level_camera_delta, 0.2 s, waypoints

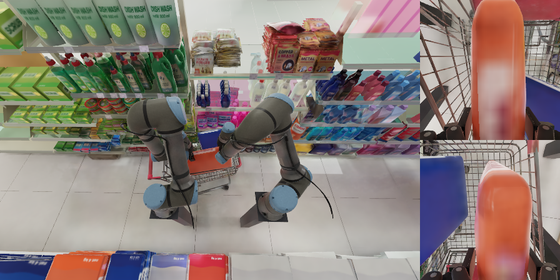R 40 1157 594, -16 99 -3, 14 -1 -99, 62. L -160 1179 564, 16 99 1, -14 1 99, 62. Camera 740, -2 86 51, 100 3 0

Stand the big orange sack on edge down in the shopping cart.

R498503504501500501483 L500506502501501499482
